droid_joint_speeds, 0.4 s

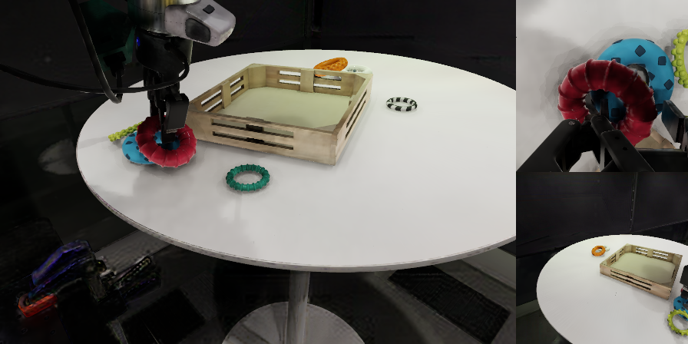R joints 8 -3 10 -151 31 147 5, 392 177 51, -7 31 -95, 21 93 29, 52. Camera 171 -331 291, 54 65 -54, 76 -65 -4

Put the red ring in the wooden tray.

[0.00, -0.01, 0.00, 0.00, -0.03, -0.01, 0.03, 0.90]
